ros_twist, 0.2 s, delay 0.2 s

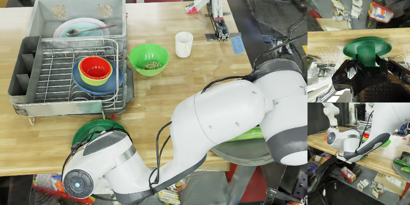R 733 260 44, 39 -62 -68, 85 52 2, 66. Camera 285 673 941, 33 -56 -76, -86 -51 0

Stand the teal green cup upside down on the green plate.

twist: {linear: {x: -0.001, y: 0.002, z: 0.001}, angular: {x: 0.00, y: 0.00, z: 0.00}}
gripper: {position: 0.026}
